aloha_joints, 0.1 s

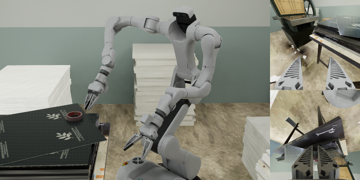R joints 43 -76 -154 -120 -84 3 28, 427 -293 108, 67 12 -73, -20 98 -3, 18. L joints 67 -1 0 -102 0 54 0, 522 223 38, 78 -1 -63, -1 -100 1, 119. Base. Camera 1475 1183 880, -67 -66 -34, -71 71 0
[1.172, -0.010, 0.003, -1.786, 0.007, 0.942, -0.005, 0.99, 0.754, -1.323, -2.688, -2.089, -1.467, 0.057, 0.491, 0.15, 0.000, 0.000, 0.000]

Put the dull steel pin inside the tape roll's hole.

[1.172, -0.010, 0.003, -1.786, 0.007, 0.942, -0.005, 0.99, 0.595, -1.270, -2.657, -2.037, -1.517, -0.064, 0.457, 0.15, 0.000, 0.000, 0.000]
